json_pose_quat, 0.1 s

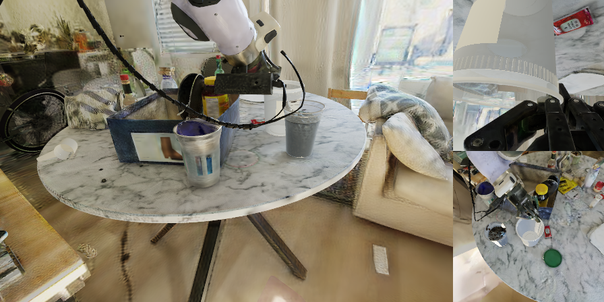R 716 -308 132, 76 9 -64, -15 99 -4, 7. Camera 101 -656 286, 68 57 -46, 61 -79 -6
{"arm": {"position": [0.716, -0.308, 0.132], "rotation": [0.423, -0.074, 0.903, 0.015], "gripper": 0.007}}

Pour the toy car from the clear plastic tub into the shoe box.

{"arm": {"position": [0.714, -0.315, 0.129], "rotation": [0.427, -0.072, 0.902, 0.000], "gripper": 0.000}}
